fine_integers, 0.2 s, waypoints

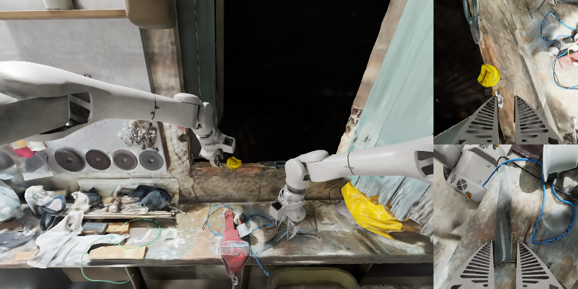R 526 -252 17, -1 -1 -100, 88 48 -1, 46. L 721 16 246, 49 -20 -85, -79 32 -52, 33. Base. Camera 57 24 700, 88 0 -48, 0 -100 -1
52583,-25225,1711,-15959,-27007,173,4609,72086,1604,24633,-15461,22882,-6496,3292,0,0,0

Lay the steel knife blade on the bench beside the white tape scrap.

52443,-25214,1554,-15921,-27014,147,4153,72072,1590,24651,-15440,22895,-6518,3436,-6,0,3
